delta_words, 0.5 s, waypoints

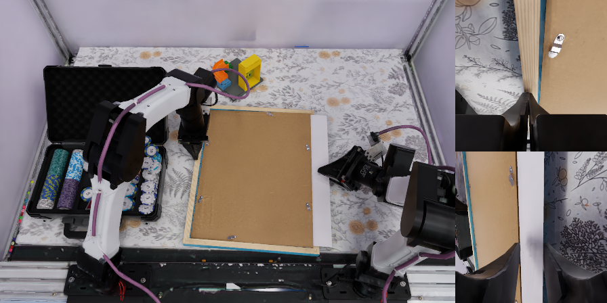R 246 895 468, -59 47 65, 58 82 -6, 27. L -107 896 527, 5 100 -2, 99 -5 -11, 0. Camera 929, -2 86 51, 100 2 0

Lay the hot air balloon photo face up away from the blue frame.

R right 1 up 30 away 3 tipaway 2 cw 3 tipleft 1 close 13 L left 1 down 7 tipleft 1
